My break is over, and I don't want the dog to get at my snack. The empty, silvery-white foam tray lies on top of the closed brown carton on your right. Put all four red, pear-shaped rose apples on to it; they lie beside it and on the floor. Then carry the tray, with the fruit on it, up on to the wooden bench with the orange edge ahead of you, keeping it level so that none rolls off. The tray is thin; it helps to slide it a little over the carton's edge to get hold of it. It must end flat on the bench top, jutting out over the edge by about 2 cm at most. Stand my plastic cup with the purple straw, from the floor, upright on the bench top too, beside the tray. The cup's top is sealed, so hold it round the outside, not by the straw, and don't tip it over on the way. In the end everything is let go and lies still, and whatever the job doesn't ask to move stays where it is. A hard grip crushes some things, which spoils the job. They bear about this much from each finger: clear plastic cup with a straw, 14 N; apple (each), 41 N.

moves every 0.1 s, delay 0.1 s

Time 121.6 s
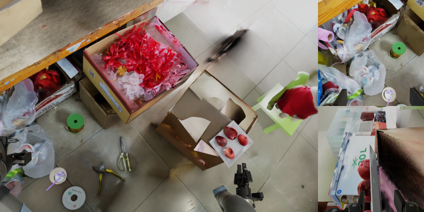C562 R692793315507500600500600500045 L430730302495587548599500510087

R499502500
hold
hold
hold
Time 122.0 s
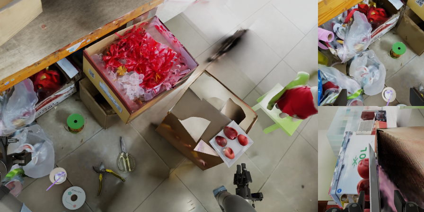C562 R692794314507500600500600500045 L430730302495587548599500510087

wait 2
R500499503500499500500
R500499505500497500500
R500499511500494500500
R500499517500491500500
R500499518500490500500
R499499521500489500500
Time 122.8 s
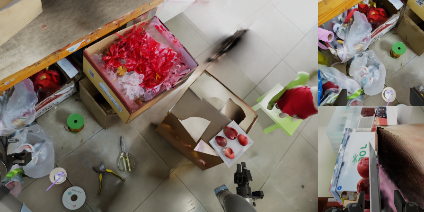C562 R692794316503500600500600500045 L430730302495587548599500510087

R498498522500489501500
R498498523500489501500
R498499520500490500500
R498499520500491500500
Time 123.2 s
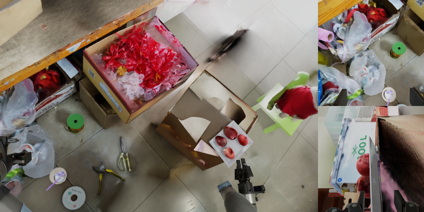C562 R691793322493500600500600500045 L430730302495587548599500510087

R497499520500492500500
R497500521500492500500
R497500519500494500500
R497500518500494500500
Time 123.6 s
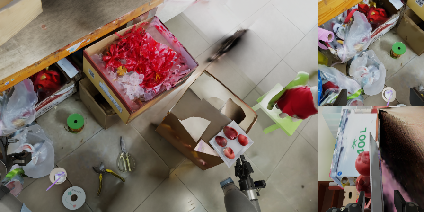C562 R691793326486500599500600500045 L430730302495587548599500510087

R496500517499495500500
R497500515499496500500
R497500512500497500500
R498500509
